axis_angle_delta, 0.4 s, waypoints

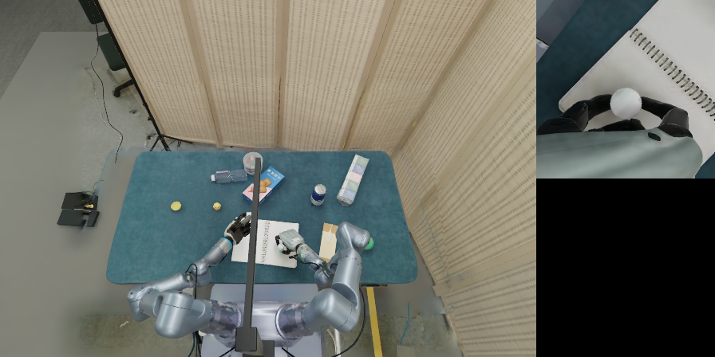R 314 -84 50, -25 33 -91, 79 62 1, 24, tips -1 104 106, -21 126 131, -26 79 87, -42 74 79, -59 69 77. L 411 52 199, 59 -66 47, 70 14 -70, 23, tips 2 93 116, 21 118 144, 30 69 105, 44 68 91, 58 62 77. Camera -109 -31 1384, 51 1 -86, 1 -100 0

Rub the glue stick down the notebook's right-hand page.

right position: -3.1 0.2 -0.2; rotation: 0.01 0.21 0.98 2.7; gripper: 0.0; thumb: 0.0 0.0 0.0; index: 0.0 0.0 0.0
left position: 0.0 0.0 0.0; rotation: 0.97 0.10 -0.22 0.1; gripper: 0.0; thumb: 0.0 0.0 0.0; index: 0.0 -0.1 0.0
